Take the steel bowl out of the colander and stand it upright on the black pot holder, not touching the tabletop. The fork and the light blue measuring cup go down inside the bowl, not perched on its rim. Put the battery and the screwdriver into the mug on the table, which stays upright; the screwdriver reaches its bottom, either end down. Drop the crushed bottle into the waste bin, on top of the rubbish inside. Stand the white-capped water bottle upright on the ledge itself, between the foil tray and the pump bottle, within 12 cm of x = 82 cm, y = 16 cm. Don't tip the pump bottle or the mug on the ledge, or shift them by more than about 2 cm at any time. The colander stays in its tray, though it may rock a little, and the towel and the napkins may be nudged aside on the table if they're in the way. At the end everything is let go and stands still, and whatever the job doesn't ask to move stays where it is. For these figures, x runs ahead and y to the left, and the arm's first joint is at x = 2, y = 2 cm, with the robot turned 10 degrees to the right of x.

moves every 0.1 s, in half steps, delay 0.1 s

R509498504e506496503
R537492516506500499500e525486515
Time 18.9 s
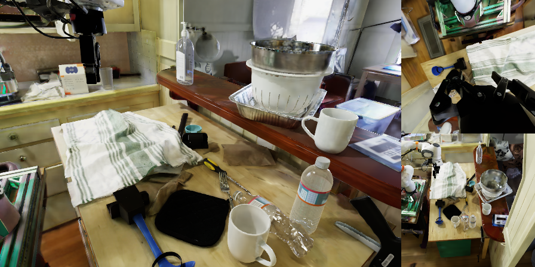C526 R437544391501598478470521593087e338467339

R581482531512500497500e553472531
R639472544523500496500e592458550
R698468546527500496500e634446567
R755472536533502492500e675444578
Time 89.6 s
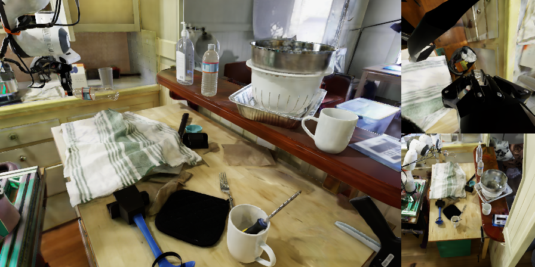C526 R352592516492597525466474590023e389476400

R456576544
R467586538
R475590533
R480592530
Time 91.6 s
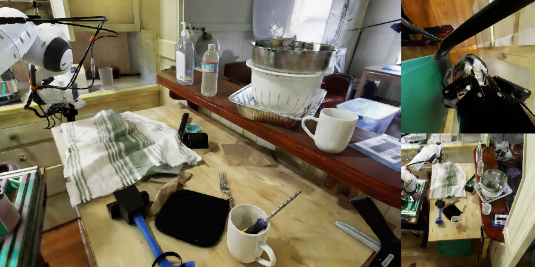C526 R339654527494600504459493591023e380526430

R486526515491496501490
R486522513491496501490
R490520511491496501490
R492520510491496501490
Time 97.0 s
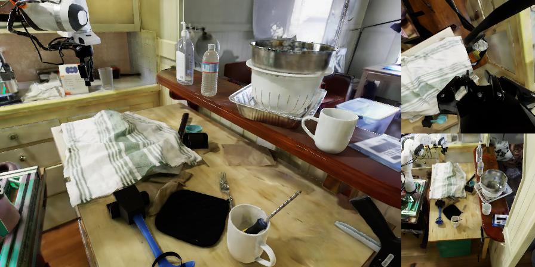C526 R384574503496599510486490598049e387466385

R555412447493516495500
R554390454488524495500
R557368462486532496500
R551372472489534497500
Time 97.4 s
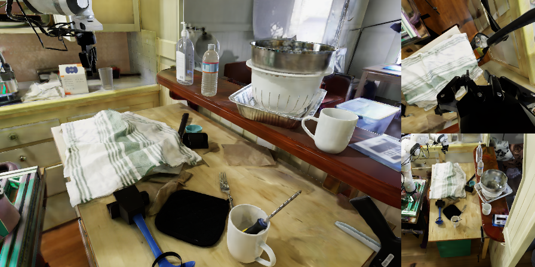C526 R391561497498600505492495600049e384463378

R544386481491534496500
R531428486494524497500
R520464491496518498500
R515488494497514499500
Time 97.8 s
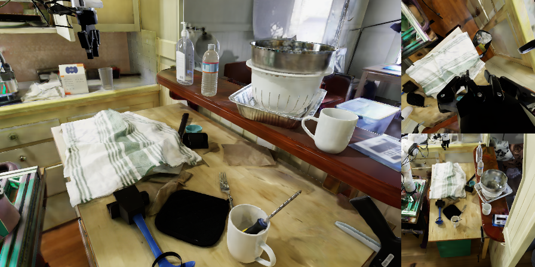C526 R396545495499600501503499600049e382462376

R513498495499512498500
R514500496499510498500
R514500496499510498500
R512500497499508498500
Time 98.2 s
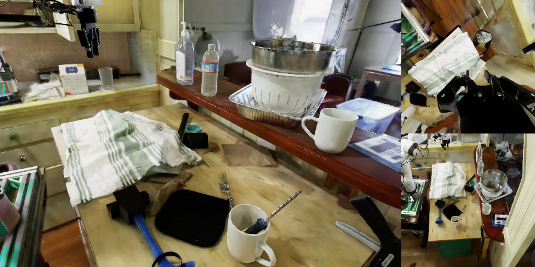C526 R396544495499600500505500600049e382462376

R511500498
R506498499
R503498501
hold
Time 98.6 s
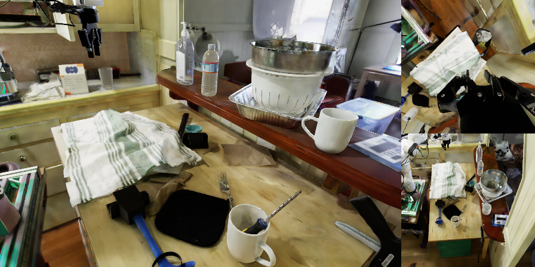C526 R397544494499600500508500600049e382462376

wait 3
R517508485499504498500
R531514470500508500500
R551524452500514500500
R563530438502518499500
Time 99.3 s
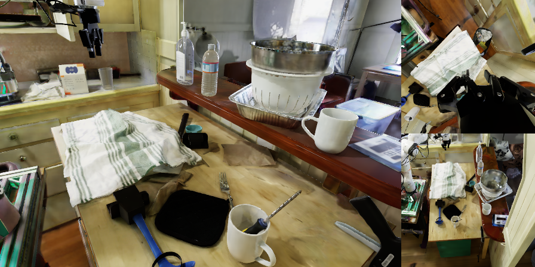C526 R400544493500600499510501599049e383462375

R564532428503520501500
R562530427507520500500
R559530426507520500500
R559530426509520499500
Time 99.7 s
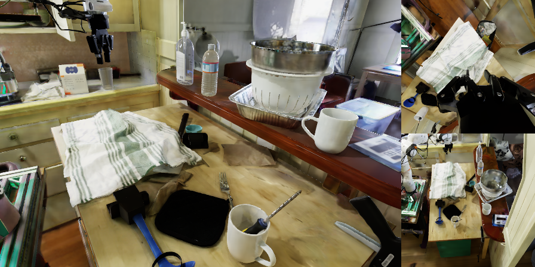C526 R411549484500600496520504598049e382461372

R559530426509520499500
R560530428509520499500
R562530427509518499500
R561530430509518499500
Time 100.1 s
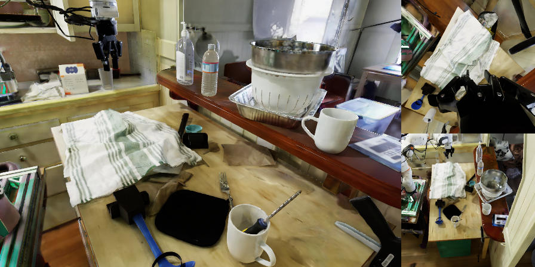C526 R421553475500600496531504595049e380459367

R561530430509518499496
R559530431510518501500
R559530431510518501500
R560530432511516498500
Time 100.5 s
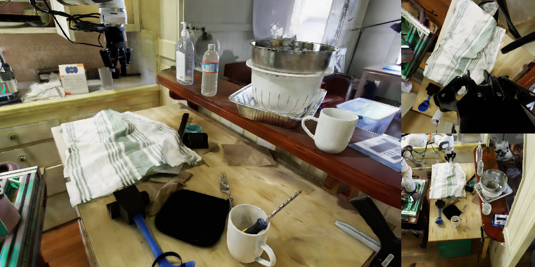C526 R431557465500600496542504591045e378459364

R560530432511516498500
R560530432511516498500
R560530432509516499500
R560530432509516499500
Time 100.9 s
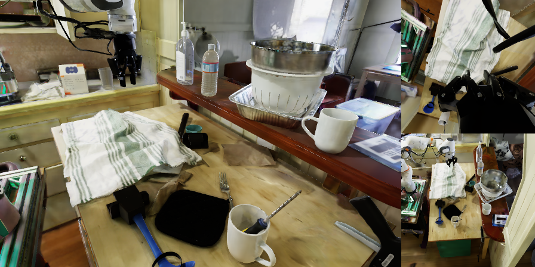C526 R441562455500600496551504586045e378458362

R561530434509516499500
R561530434511516498500
R561528434511516498500
R561528434510516497500
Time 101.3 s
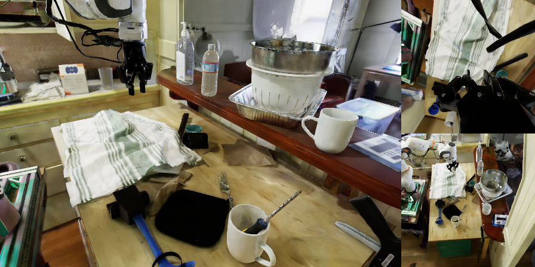C526 R451566445499600496560504580045e379458361

R561528434508516498495
R562530436508516498500
R565532437508516498500
R568534437507516496500
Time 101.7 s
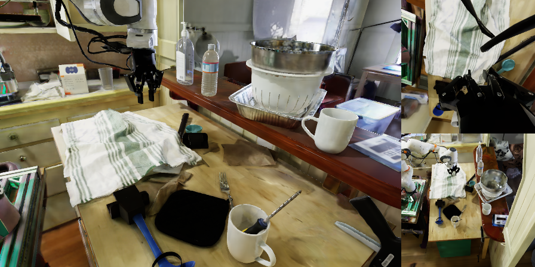C526 R460569436499600497568503573040e381458360

R569538439507516496500
R570540438505514497500
R572540437505514497500
R573540439504514495500
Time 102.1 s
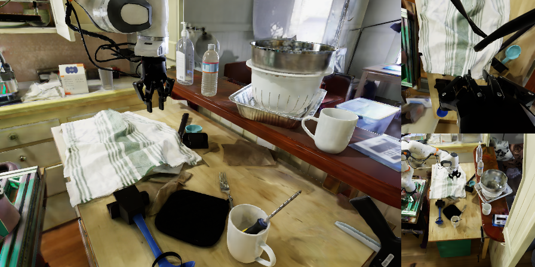C526 R469573426498600498576503565040e384459360

R575538438504514495500
R576538439504514495500
R576536439504516495491
R579536440504516495491
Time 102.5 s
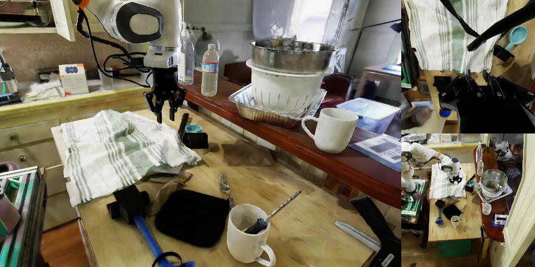C526 R479578416498600499582502557039e389459360

R581534441502516496494
R582536443502516496500
R582536443502516496500
R583536444502518496500
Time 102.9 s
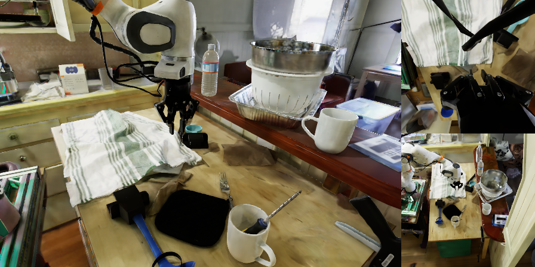C526 R488582407498600499587502549031e395461360

R582536443501518495500
R584536442501518495500
R584536442501520495500
R584536442501520495500
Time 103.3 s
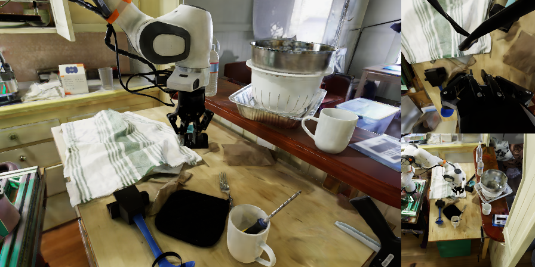C526 R498586397498600499591502541031e402463360

R584536442501520495500
R584536442501522495500
R584538442501522495500
R583536444501522495500
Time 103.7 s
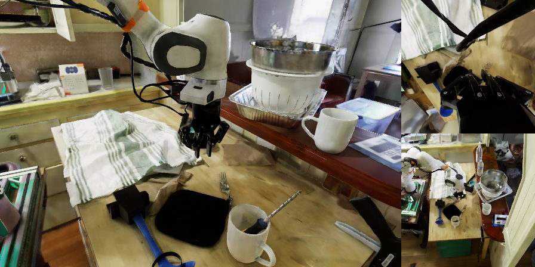C526 R508591388498600499595502531031e410466359

R566530462501516495500
R560526467502514496500
R553524471502512496500
R551520472502512496500
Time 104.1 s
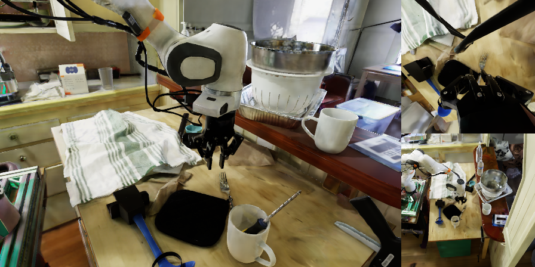C526 R517594380498600499597502523031e416470359

R544518476502510496500
R539516480502510496500
R532516484502510496500
R530514487503508498500
